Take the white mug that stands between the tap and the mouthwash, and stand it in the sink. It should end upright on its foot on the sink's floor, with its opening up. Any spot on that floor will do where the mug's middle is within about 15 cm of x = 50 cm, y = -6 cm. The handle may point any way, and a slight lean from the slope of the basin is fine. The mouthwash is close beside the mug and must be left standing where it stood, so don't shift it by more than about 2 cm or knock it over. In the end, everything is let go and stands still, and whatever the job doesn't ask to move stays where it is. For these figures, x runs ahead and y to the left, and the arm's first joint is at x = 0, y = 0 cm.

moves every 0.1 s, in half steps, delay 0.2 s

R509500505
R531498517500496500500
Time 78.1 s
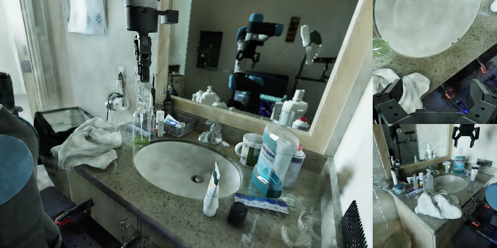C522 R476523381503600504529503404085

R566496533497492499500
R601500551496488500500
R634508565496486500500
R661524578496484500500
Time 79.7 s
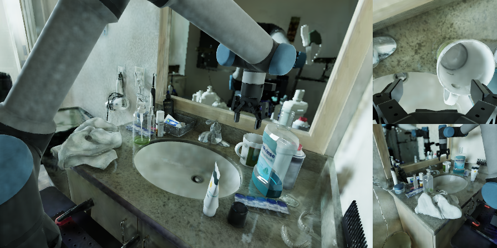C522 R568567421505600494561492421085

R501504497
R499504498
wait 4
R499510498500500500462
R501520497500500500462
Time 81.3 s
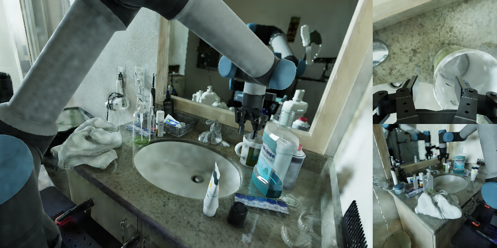C522 R569574421505600494560492421047

R501510497500500500489
R500510500500500500489
R500510500500500500489
R500508500
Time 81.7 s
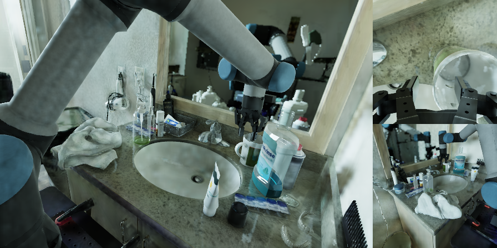C522 R570576420505600494560492421036

R500508500
R500508500
R499508498
R499508498
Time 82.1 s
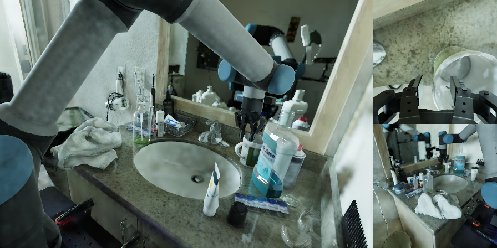C522 R570577420505600494560492421036

R500508500
R502506499
R502506499
R502506499
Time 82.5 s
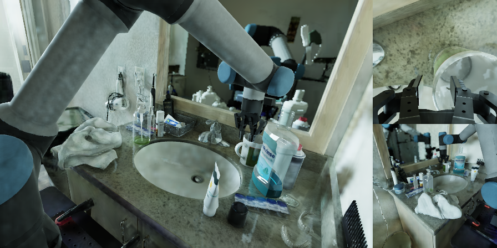C522 R569579420505600494560492421036

R500506500
R500506500
R500506500
R500506500
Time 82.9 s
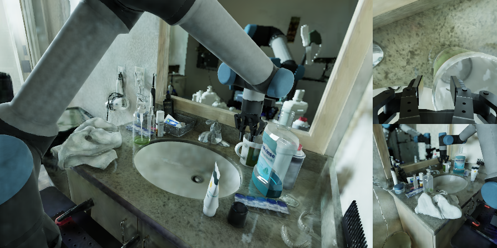C522 R570579420505600494560492421036

R499504498
hold
R500502500500500500464
R500500500500500500464
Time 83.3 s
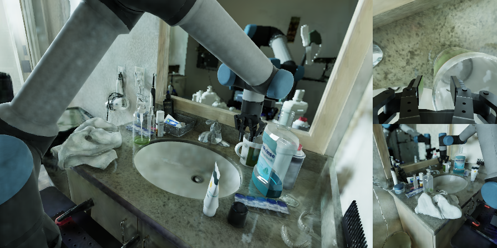C522 R570580420505600494560492421036

R500500500500500500465
R500500500500500500479
R500500500500500500494
R500500500500500500494
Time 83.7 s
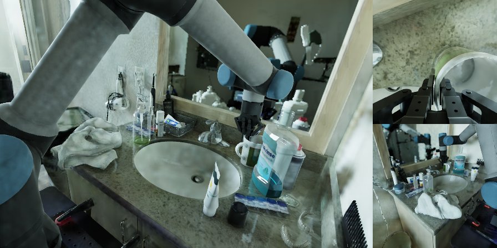C522 R570580420504600494560492421007

R500500500500500500494
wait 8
R496482500
R488466498
R467446494500496500494
R448436489502494499494
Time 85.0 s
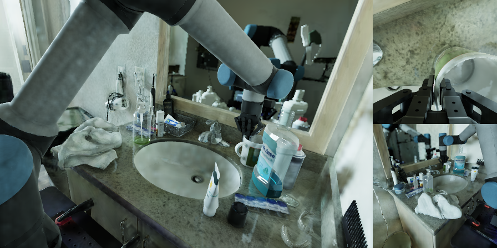C522 R569578420504600493560492421007

R425430482502488499494
R416428475502484499494
R408430467500478500494
R411430464500478500494
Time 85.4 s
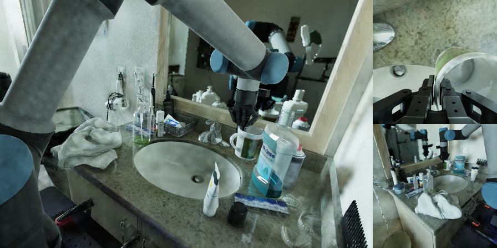C522 R557567416504600494565493425007

R411432459500478500494
R414432456502478499494
R417436452502478499494
R422436453502480499494
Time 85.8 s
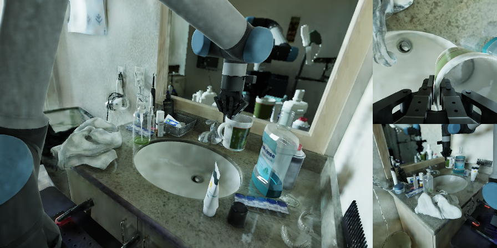C522 R541556408505600495575493434007

R435446458499486498494
R446454464500490500494
R470474480
R486486493
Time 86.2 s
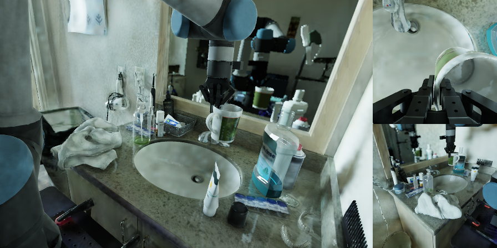C522 R529546400506600495581492442007

R498496501
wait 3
R499514507
R497560523500492500494
R487622542498486501494
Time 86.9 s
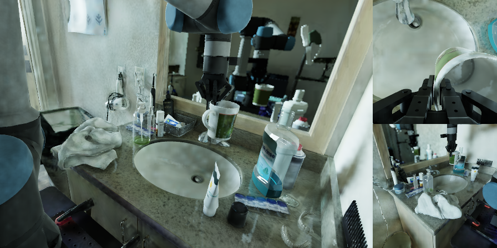C522 R527545400506600495582493443007

R471678555496478502494
R450712556495474504494
R428724545495472504494
R411716531495472504494
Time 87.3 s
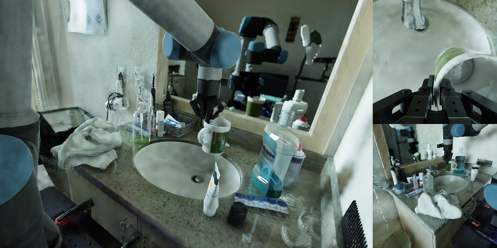C522 R523573408505600495588493453007

R407688515495474504494
R417646504495478504494
R443594498496486502494
R472542496
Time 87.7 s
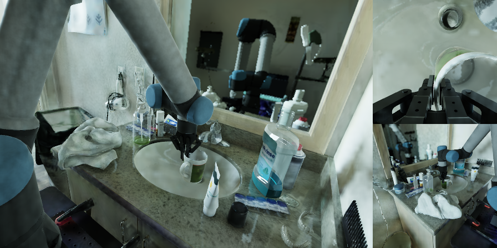C522 R507607412504600493595494468007

R492512497
hold
hold
hold
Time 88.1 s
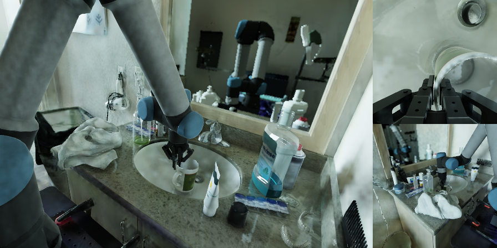C522 R504613412504600492595494471007

R500504500
R500506500
R500506500
R500506500
R500506500
R500506500
R500506500
